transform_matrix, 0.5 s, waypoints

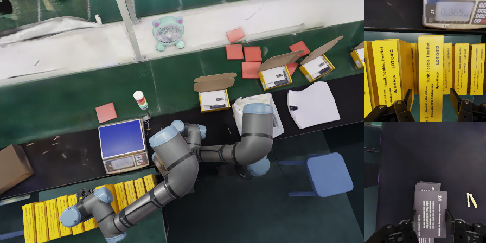R 273 181 82, -3 3 -100, 99 12 -2, 51. L -29 657 282, 0 0 -100, 4 -100 0, 67. Camera 30 210 1485, 24 -6 -97, -21 -98 1
right matrix: -0.118 0.993 -0.025 0.273 0.992 0.118 0.031 0.181 0.034 -0.021 -0.999 0.082; gripper: 0.051
left matrix: 0.999 0.036 0.002 -0.029 0.036 -0.999 -0.003 0.657 0.001 0.004 -1.000 0.282; gripper: 0.067

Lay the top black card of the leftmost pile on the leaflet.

right matrix: -0.043 0.998 0.052 0.405 0.998 0.041 0.044 0.053 0.041 0.054 -0.998 0.084; gripper: 0.012
left matrix: 0.999 0.036 0.002 -0.029 0.036 -0.999 -0.003 0.657 0.002 0.004 -1.000 0.282; gripper: 0.068
